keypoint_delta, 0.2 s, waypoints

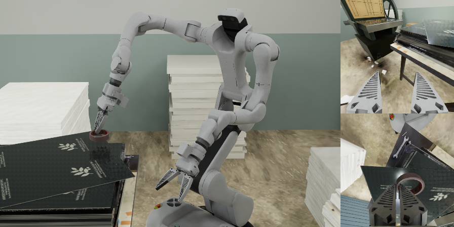R -357 713 1716, -38 90 -19, 49 2 -87, 9. L -7 843 1353, -56 63 -55, -70 -1 71, 119. Base. Camera 880, 0 34 94, 100 0 0

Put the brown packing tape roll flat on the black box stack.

R473529465508501489500500505 L500500500 B500500500
